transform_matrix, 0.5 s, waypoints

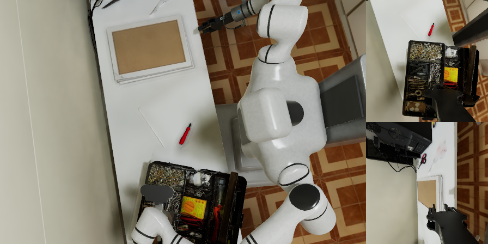R 125 -454 90, 85 8 -53, -52 -5 -85, 36. L 336 258 180, -14 5 -99, -97 21 14, 3. Camera 277 112 1301, -2 -15 -99, -99 12 0
right matrix: 0.094 -0.525 0.846 0.125 -0.996 -0.053 0.078 -0.454 0.004 -0.849 -0.528 0.090; gripper: 0.036
left matrix: -0.212 -0.967 -0.138 0.336 -0.977 0.208 0.046 0.258 -0.015 0.144 -0.989 0.180; gripper: 0.003

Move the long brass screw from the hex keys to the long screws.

right matrix: 0.096 -0.525 0.846 0.125 -0.995 -0.054 0.079 -0.454 0.004 -0.850 -0.527 0.090; gripper: 0.037
left matrix: 0.347 -0.934 -0.082 0.368 -0.937 -0.348 0.004 0.255 -0.032 0.076 -0.997 0.184; gripper: 0.000
